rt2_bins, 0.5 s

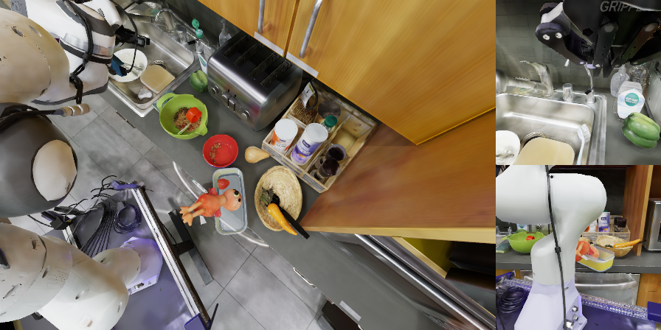R 419 606 248, 58 34 -74, 49 -87 -1, 10. Camera 365 -107 806, 17 23 -96, 83 -56 1

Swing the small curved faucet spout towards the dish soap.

0 136 169 138 136 111 138 254
